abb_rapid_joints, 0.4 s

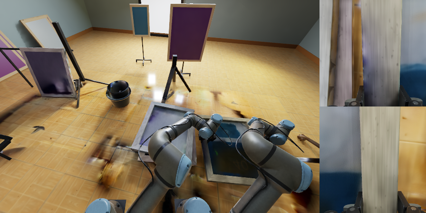R joints -138 -142 -62 -67 90 -42, 429 -909 170, 0 0 -100, -11 -99 0, 46. L joints -135 -147 -53 -72 90 -39, 478 -447 175, 0 0 -100, -11 -99 0, 46. Camera -59 -42 1145, 70 -2 -71, -1 -100 2
T_ROB_R: MoveAbsJ [-137.8,-142.5,-61.6,-67.2,89.5,-41.6], vmax, fine, tool0;
T_ROB_R: g_MoveTo 46.4;
T_ROB_L: MoveAbsJ [-135.4,-147.0,-52.9,-72.0,89.9,-39.3], vmax, fine, tool0;
T_ROB_L: g_MoveTo 46.2;

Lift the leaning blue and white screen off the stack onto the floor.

T_ROB_R: MoveAbsJ [-139.2,-145.4,-59.4,-66.9,89.4,-42.9], vmax, fine, tool0;
T_ROB_R: g_MoveTo 6.3;
T_ROB_L: MoveAbsJ [-136.7,-150.0,-50.2,-71.8,89.8,-40.7], vmax, fine, tool0;
T_ROB_L: g_MoveTo 5.5;
